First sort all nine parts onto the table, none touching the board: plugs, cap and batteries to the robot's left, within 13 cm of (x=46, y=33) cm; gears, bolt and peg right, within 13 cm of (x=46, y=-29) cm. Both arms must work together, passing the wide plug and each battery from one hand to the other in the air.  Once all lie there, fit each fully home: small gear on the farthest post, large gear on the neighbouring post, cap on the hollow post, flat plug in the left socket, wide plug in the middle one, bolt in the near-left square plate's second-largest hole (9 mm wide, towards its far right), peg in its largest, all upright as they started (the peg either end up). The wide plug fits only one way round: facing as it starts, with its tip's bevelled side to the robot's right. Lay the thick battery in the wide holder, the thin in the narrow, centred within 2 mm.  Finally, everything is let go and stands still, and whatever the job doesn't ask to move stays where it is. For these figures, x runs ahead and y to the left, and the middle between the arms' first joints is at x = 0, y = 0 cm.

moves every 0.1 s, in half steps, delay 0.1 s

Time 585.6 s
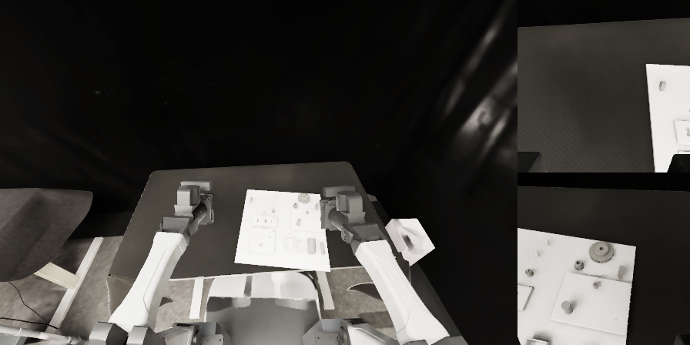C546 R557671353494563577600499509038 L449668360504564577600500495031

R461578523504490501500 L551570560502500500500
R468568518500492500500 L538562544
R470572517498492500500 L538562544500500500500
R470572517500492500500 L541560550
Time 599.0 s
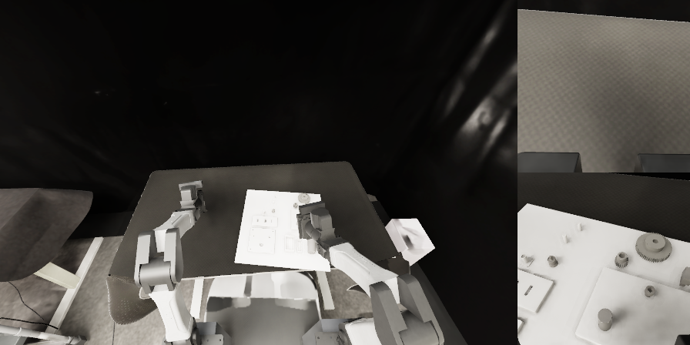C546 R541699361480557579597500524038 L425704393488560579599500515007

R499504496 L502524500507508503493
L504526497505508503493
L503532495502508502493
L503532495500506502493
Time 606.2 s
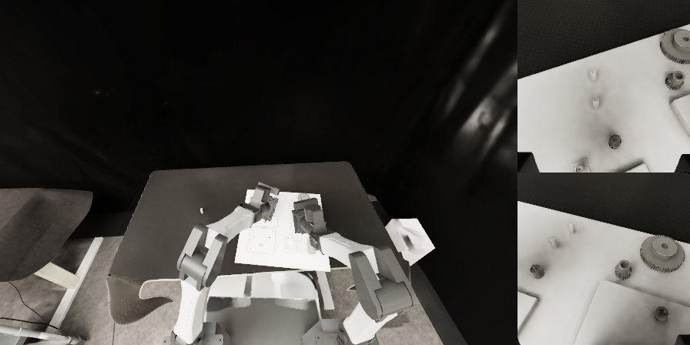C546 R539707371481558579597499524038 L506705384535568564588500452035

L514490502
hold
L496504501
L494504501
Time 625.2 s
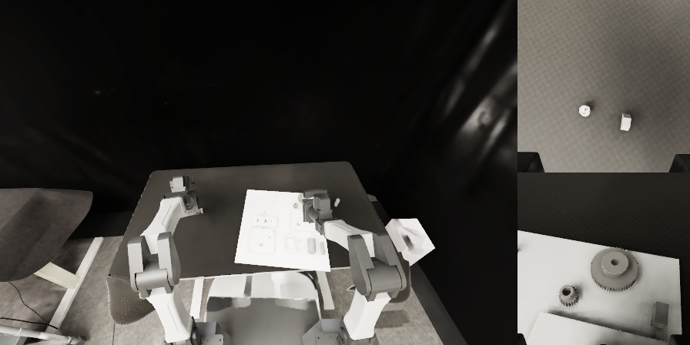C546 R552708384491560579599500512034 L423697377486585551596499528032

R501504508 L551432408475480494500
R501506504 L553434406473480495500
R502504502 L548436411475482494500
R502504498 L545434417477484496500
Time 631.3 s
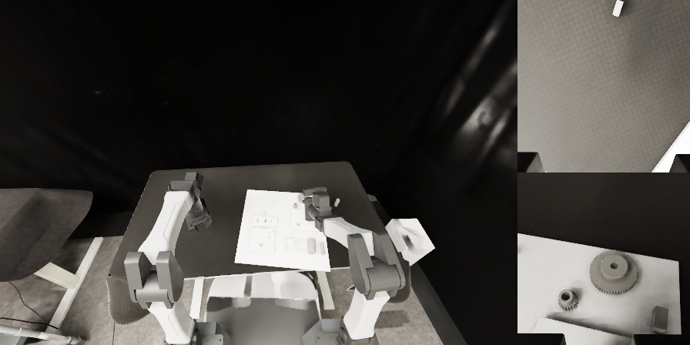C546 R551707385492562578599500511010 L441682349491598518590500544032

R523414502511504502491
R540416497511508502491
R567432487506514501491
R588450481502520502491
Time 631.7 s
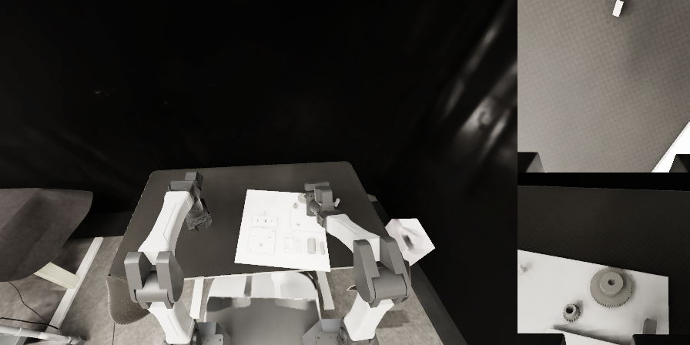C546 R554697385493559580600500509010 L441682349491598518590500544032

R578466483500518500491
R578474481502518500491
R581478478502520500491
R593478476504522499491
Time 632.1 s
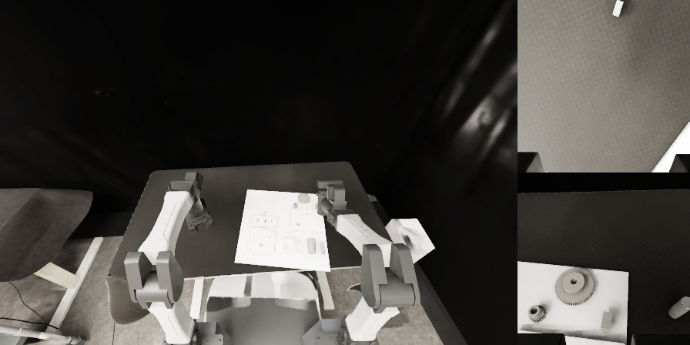C546 R565694384500560580600500500010 L441682349491598518590500544032

R603488472502524500491
R602500468502524500491
R587512465500522500491
R581526464498520500491
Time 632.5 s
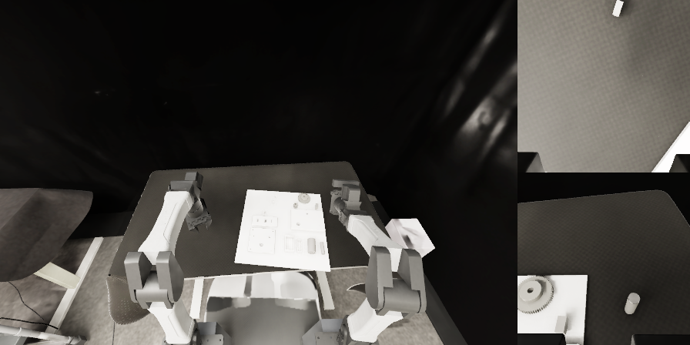C546 R581693381512560579599500486010 L441682349491598518590500544032

R582528470502520500491
R567520478504516499491
R560530486506514499491
R551536491508510499491
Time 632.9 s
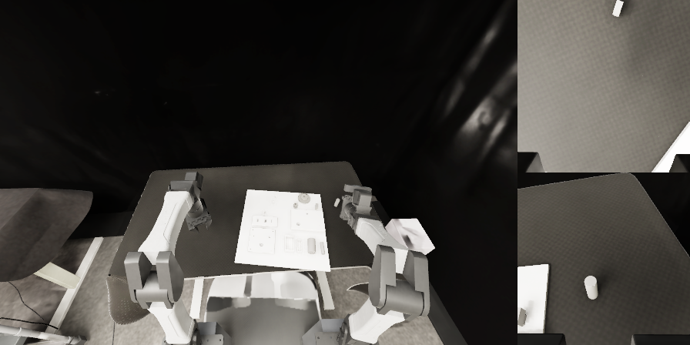C546 R591697377519561577597500477010 L441682349491598518590500544032

R539536493506508499491
R535546492504506499491
R528546495504504499491
R522540496504504497491
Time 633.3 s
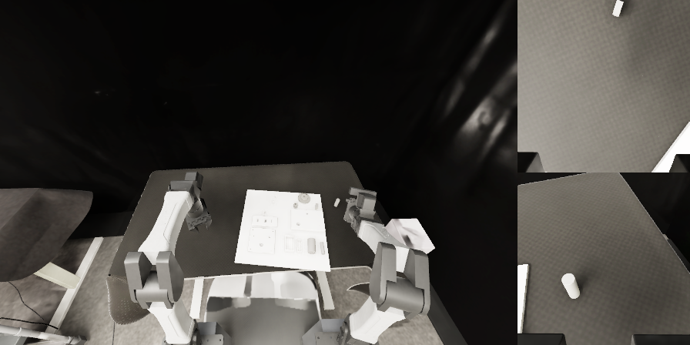C546 R596701376522561577596500473010 L441682349491598518590500544032

R520538497
R516534497
R515530495
R515532493
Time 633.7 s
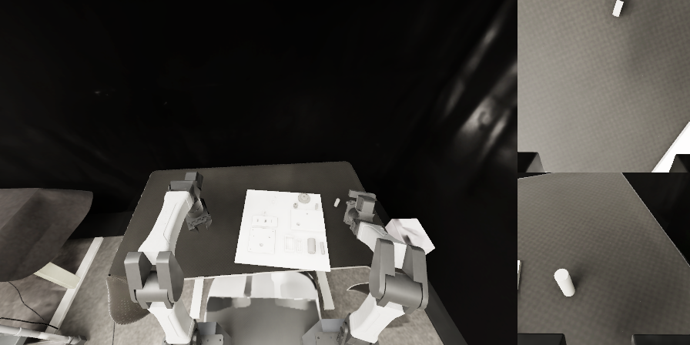C546 R596705377522561577596500473010 L441682349491598518590500544032

R515532493
R515530493
R515530491
R515528491
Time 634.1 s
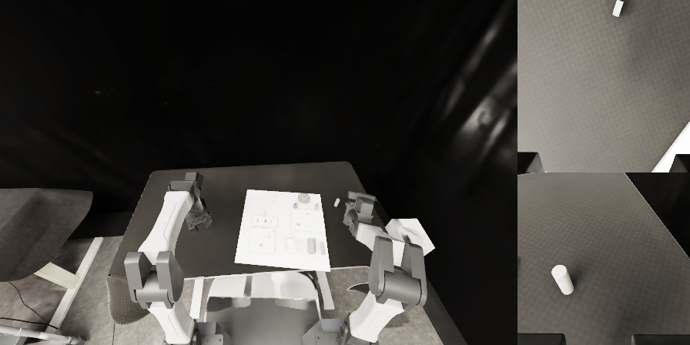C546 R596707377522560577596500473010 L441682349491598518590500544032

R515526491
R515524491
R515522491
R515520491
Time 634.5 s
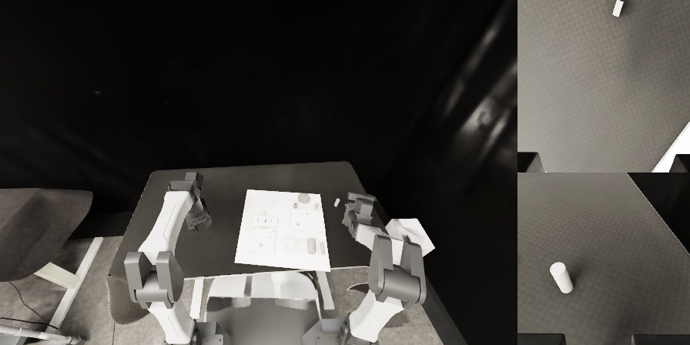C546 R596708377522560577596500473010 L441682349491598518590500544032

R514518489
R514518489
R514518489
R513516492
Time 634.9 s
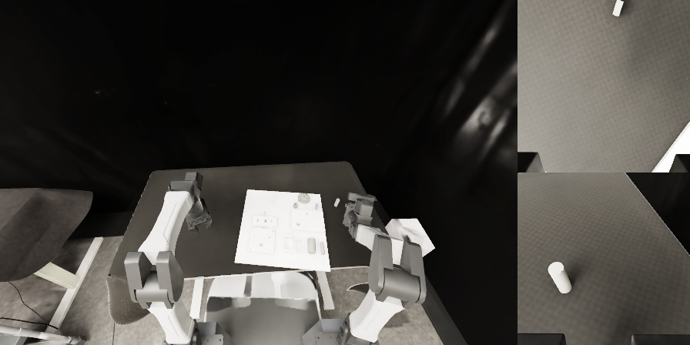C546 R597710376523560577596500472010 L441682348491598518590500544032

R506508497
hold
hold
hold
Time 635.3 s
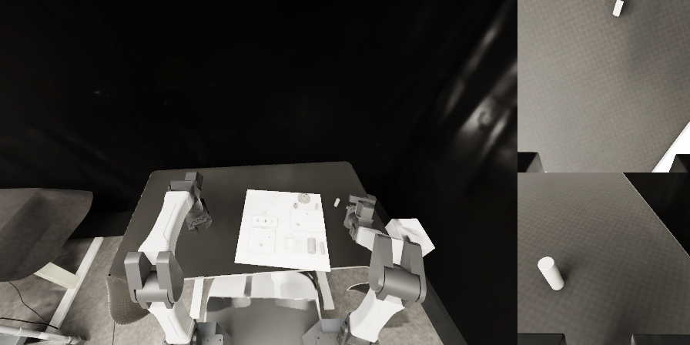C546 R598711376524559577596500471010 L441682348491598518590500544032

R500500500500498500522
R500500500500498500522
R500494500500500500520
R500490500
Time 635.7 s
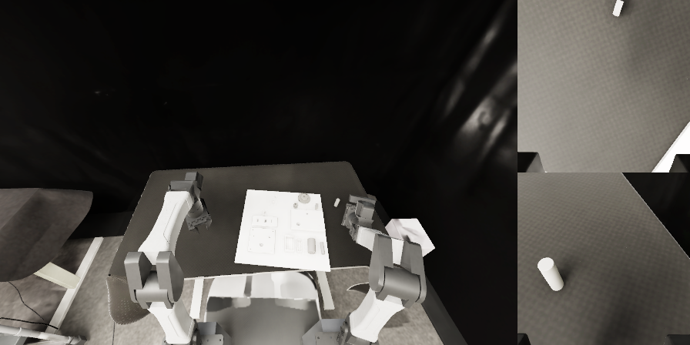C546 R599710376524559577596499471032 L441682348491598518590500544032

R500486500
R500482500
R500470500
R500460500
R494442501
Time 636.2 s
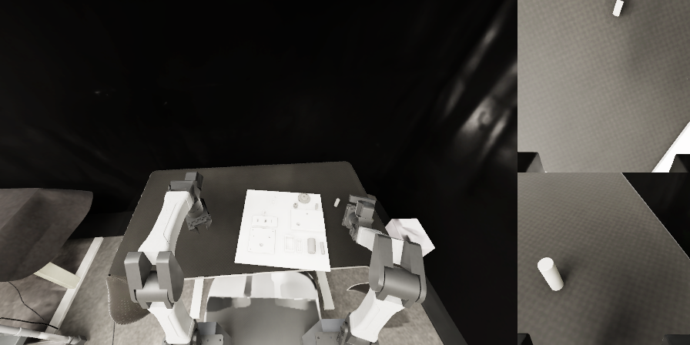C546 R598711376524560577596499471030 L441682348491598518590500544032

R489422504504498499500
R471400511514498498500
R456390514519496495500
R429404514523494494505
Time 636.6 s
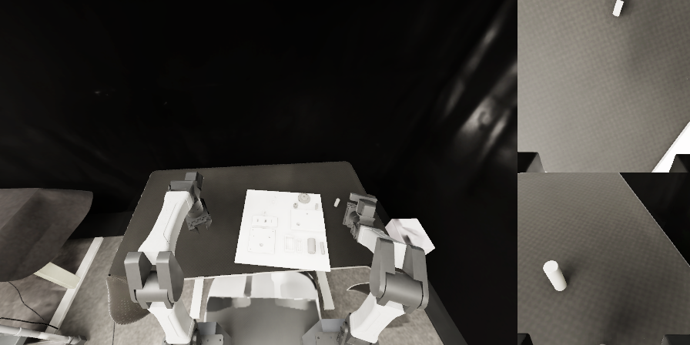C546 R597705376523558578596499472030 L441682348491598518590500544032

R414424509523496494505
R433450501518500497500
R437464501520504499500
R436462507528504499500
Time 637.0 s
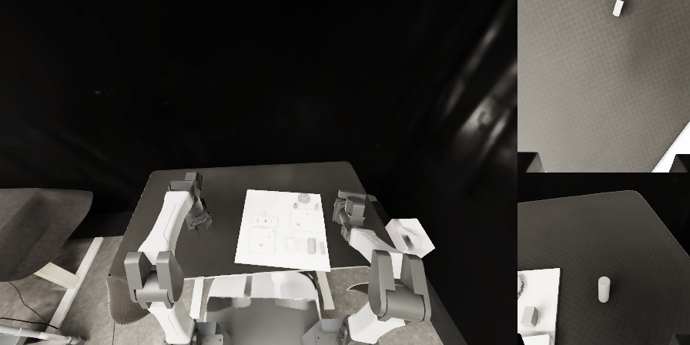C546 R584698377519551584598497479035 L441682348491598518590500544032

R441458508530504499500
R432460516534502498500
R441458520536504500500
R453462520535506500500
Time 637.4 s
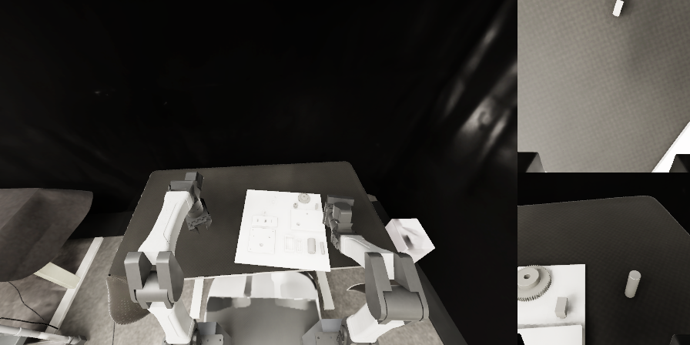C546 R572700377518543588598496482035 L441682348491598518590500544032

R460474517529506501500
R470486515525508502500
R472498513519506503500
R477500508515506504500
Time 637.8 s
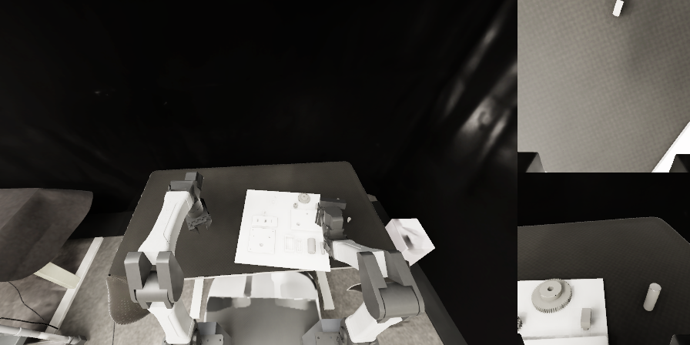C546 R567699378518535592598497483035 L441682348491598518590500544032

R481496509513506504500
R485492509513506504500
R483496507511504504500
R485500505511504504500
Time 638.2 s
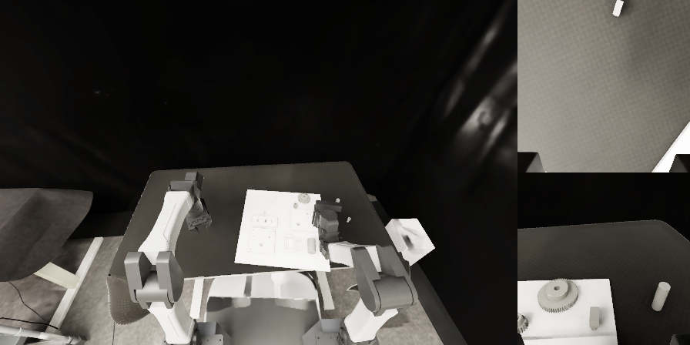C546 R564701379518530594598496482035 L441682348491598518590500544032

R486500502509504505500
R487498504507504505500
R487496504507504505500
R489494504507504505500
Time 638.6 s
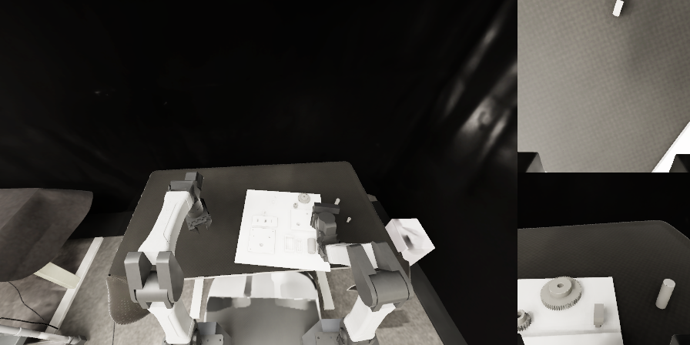C546 R563702379518529594598496482035 L441682348491598518590500544032

R490494504505504505500
R492494501505504505500
R494494501505504505500
R492494501503504506500
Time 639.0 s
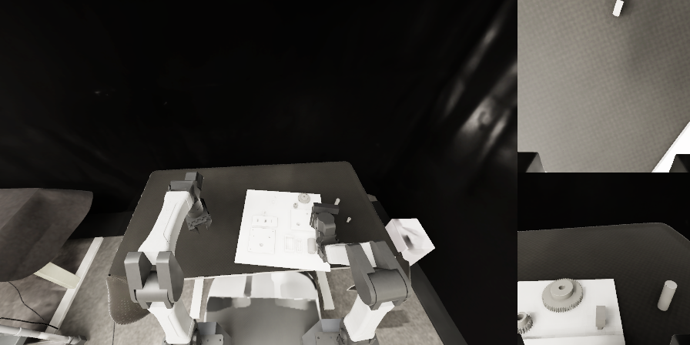C546 R563702379518528594598497482035 L441682349491598518590500544032

R492496501503504506500
R494496501
R498498500
hold
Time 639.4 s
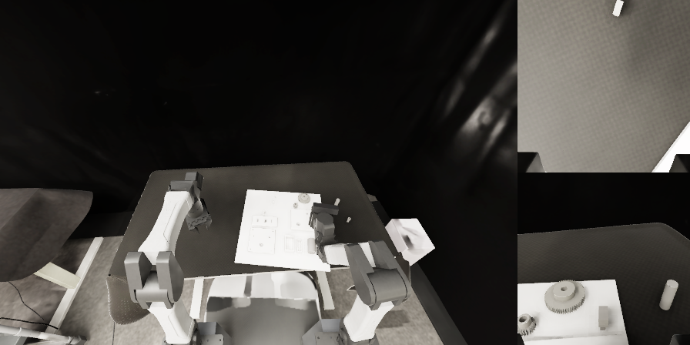C546 R562702379519527594598499481035 L441682349491598518590500544032

hold
hold
R499500504
R501500508
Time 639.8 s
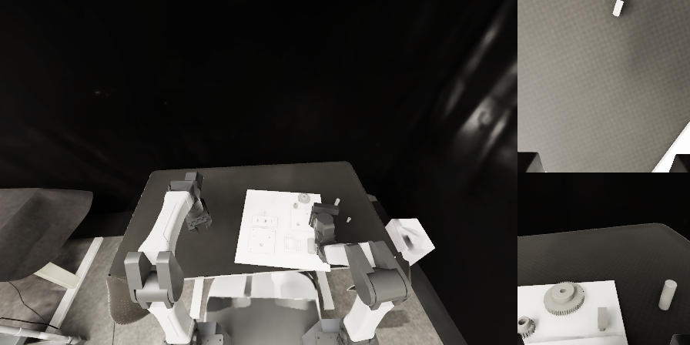C546 R562702379519527594598500480035 L441682349491598518590500544032

R503502516
R504498526
R505494542
R507486556504496501500
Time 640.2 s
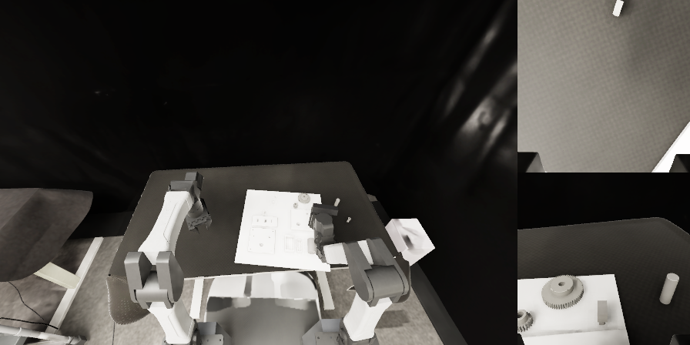C546 R562705380520529594598499480035 L441682349491598518590500544032

R508486561506496501500
R512492557
R508500549
R503500542502492500500
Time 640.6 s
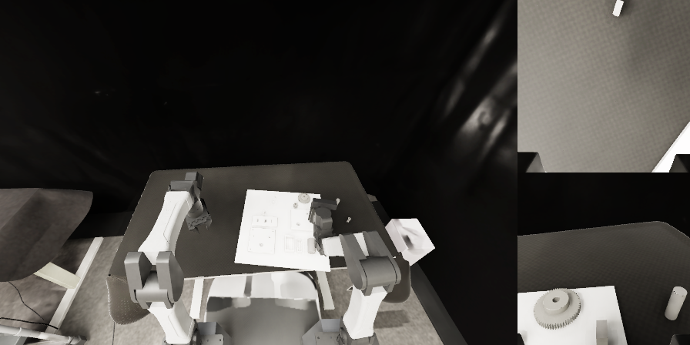C546 R563705387521528594598499478035 L441682349491598518590500544032

R501492532502492500500
R501494528504492499500
R500496526504494499500
R500498524504494499500
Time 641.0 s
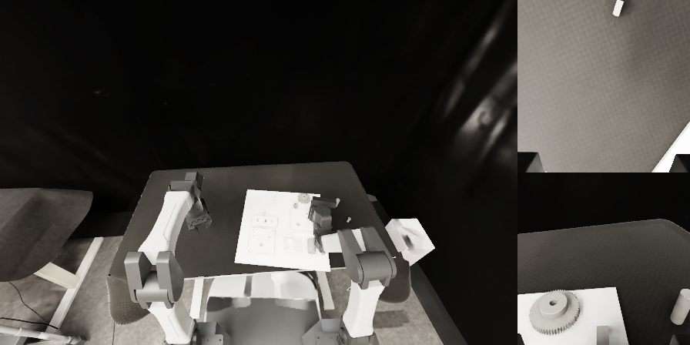C546 R564708390520528594598500479035 L441682349491598518590500544032

R502498522504494499500
R502494522506494499500
R501494520504494499500
R501498518502494500500
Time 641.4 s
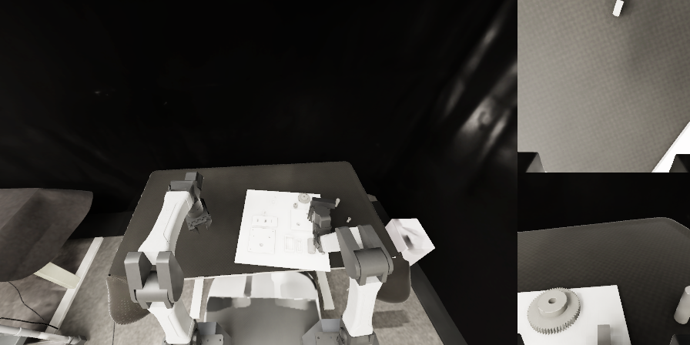C546 R564709391520528594598500479035 L441682349491598518590500544032

R503500516502494498500
R503502516502494498500
R503502516
R502502514
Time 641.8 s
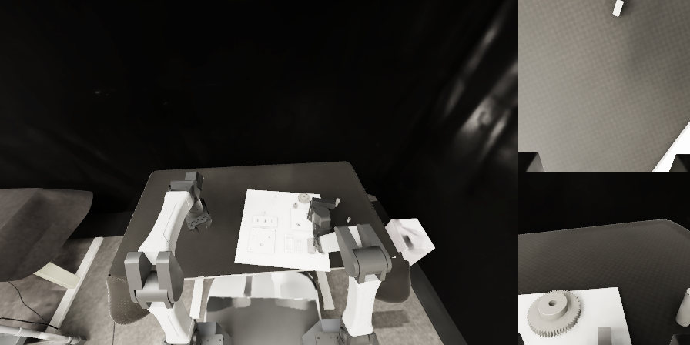C546 R564709391520526594598500479035 L441682349491598518590500544032

R502502512498494498500
R502502512498494498500
R502502512498494498500
R502502512498494498500
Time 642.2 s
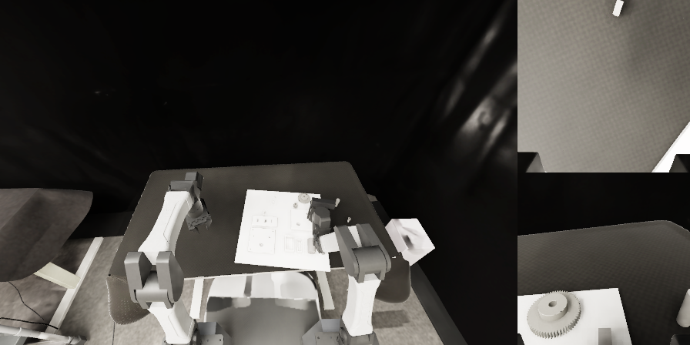C546 R564709392520526595598501479035 L441682349491598518590500544032

R501502508498496498500
R501500504
hold
hold
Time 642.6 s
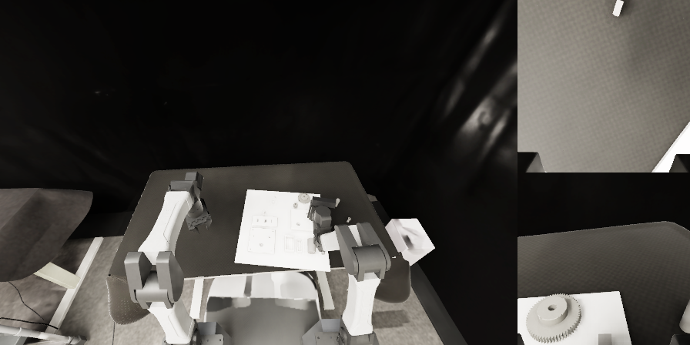C546 R564709393518525595598501481035 L441682349491598518590500544032

hold
R500500500498500500483
R500496502500500500483
R498496502502500502488
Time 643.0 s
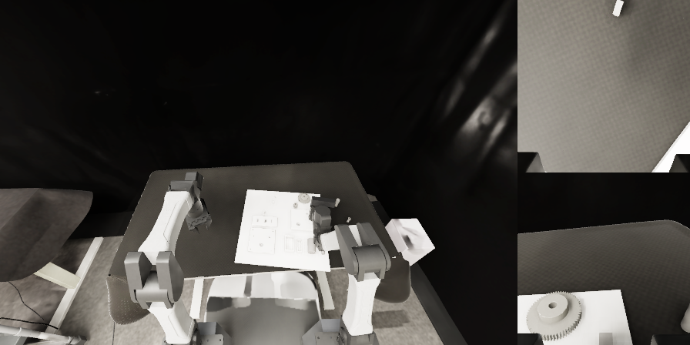C546 R564710393518527595598500481018 L441682349491598518590500544032

R498496500
R498496500
R500496500
hold
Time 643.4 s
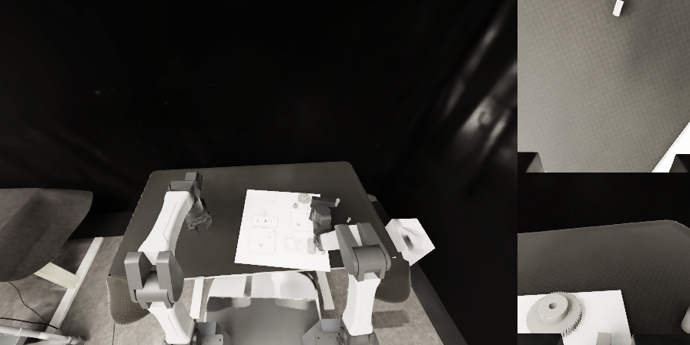C546 R564710393518527595598500482011 L441682349491598518590500544032

R500496500
R500496500502500502489
R500496500502500502489
R500496500502500502491
R500496500502500502491
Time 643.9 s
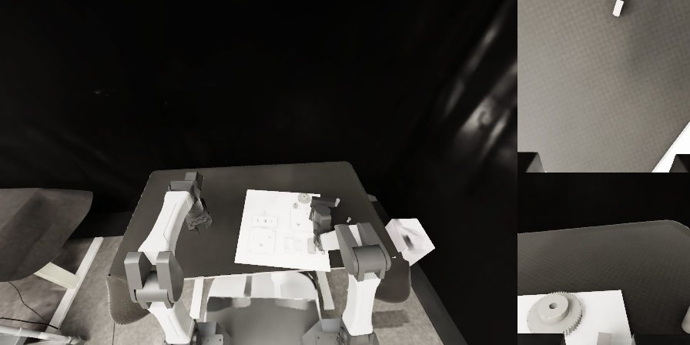C546 R564710393518527595598500482010 L441682349491598518590500544032

R500496500502500500491
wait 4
R500494500 L508500501
R500490500 L516500499500498500500
R500478498 L534500498498494498500
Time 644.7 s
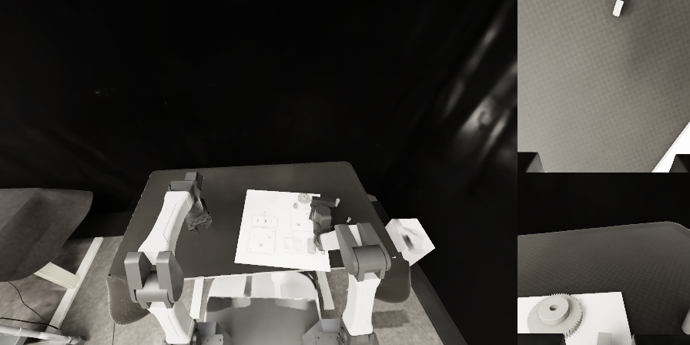C546 R564709393518526595598500482010 L441682349491598518590500544032

R500466498 L553500499496490499500
R500448498 L575500497493486497500
R498434498 L584496496493482497500
R498444498 L566488495495482497500
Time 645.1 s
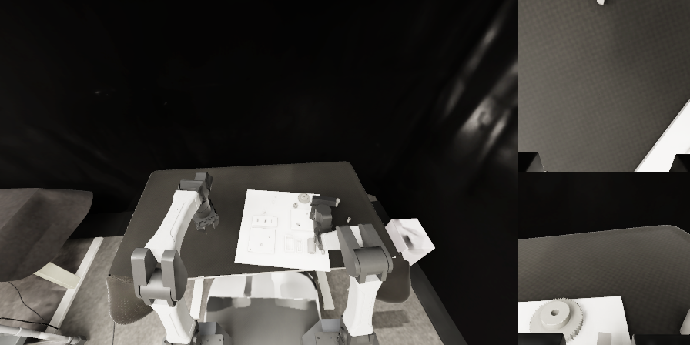C546 R564705393517524595598500482010 L452684349492598516589500546032

R486448492496498501491 L566484495495480497500
R475452486494494499491 L570486494493478497500
R476460488494494499491 L556490495494480499500
R454458479496490499491 L553492491492484499500
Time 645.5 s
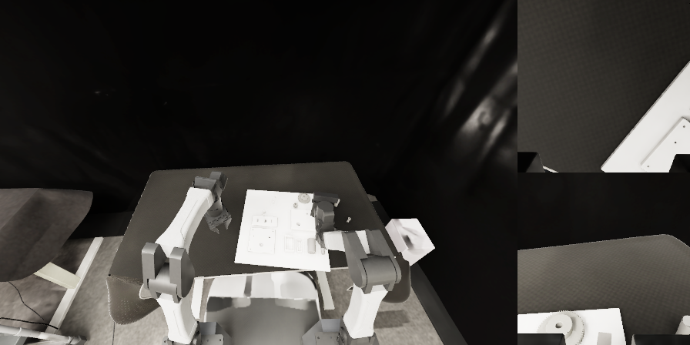C546 R563698392517524596598501482010 L463683349493599514586498551032

R432466469496484499491 L545490488492484499500
R438478468494486499491 L531488493494486499500
R434488458494484499491 L523488492496488499500
R435502452489484498491 L515488491496492501500
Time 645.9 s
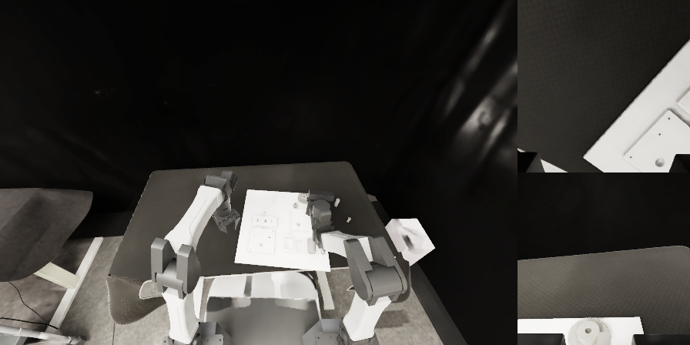C546 R555692391511522597599501489010 L468683349493599512583499555032

R421510442489480498491 L513488494498492500500
R413506442489478498491 L511490494
R415500441491478497491 L509490494
R417498443493478497491 L505490495
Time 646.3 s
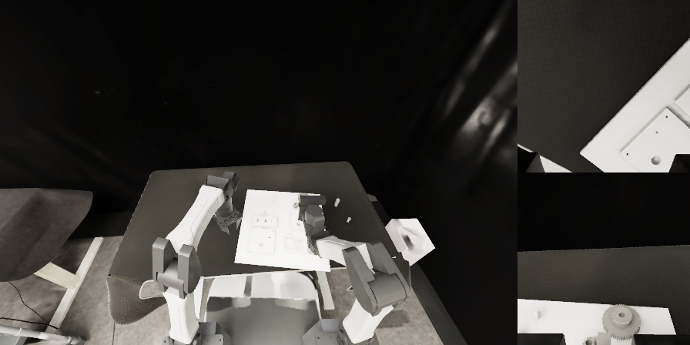C546 R543692384500523597600501500010 L469683349493599511582499558032

R441502453493484497491 L505490495
R441506453493486497491 L503490495
R439506452493484497491 L503490495
R425504444493482497491 L503492495
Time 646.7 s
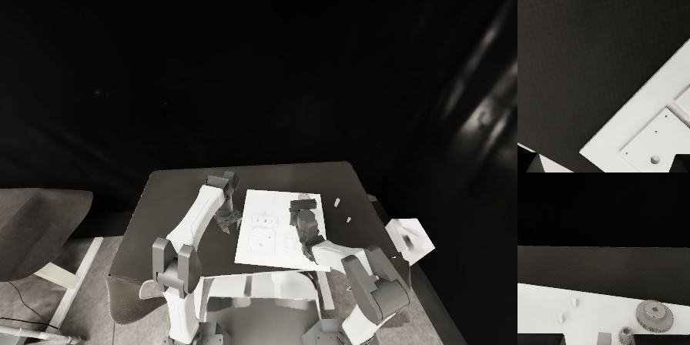C546 R531691378490523597599501510010 L470683349493599511581499558032

R441502453493486497491 L501496496
R444502455493486497491
R445506453493488495491
R432508445493484495491
